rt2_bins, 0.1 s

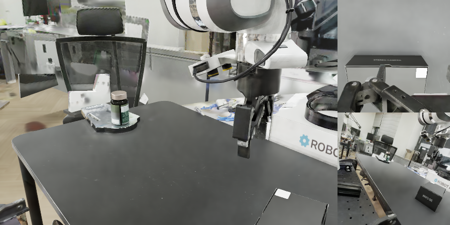R 520 -111 180, 0 0 -100, 96 27 0, 88. Camera 50 -404 449, 62 70 -35, 75 -66 0

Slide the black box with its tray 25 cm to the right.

1 128 128 128 128 128 128 0
